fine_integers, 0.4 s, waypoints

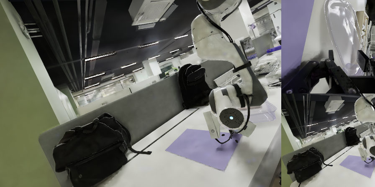R 441 -87 38, 48 -74 -48, 23 -42 88, 41. Camera 53 587 430, 88 -47 -6, -45 -80 -39
44101,-8721,3793,20116,5602,3754,4107

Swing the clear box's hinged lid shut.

44489,-9571,6012,18895,3371,5321,4113
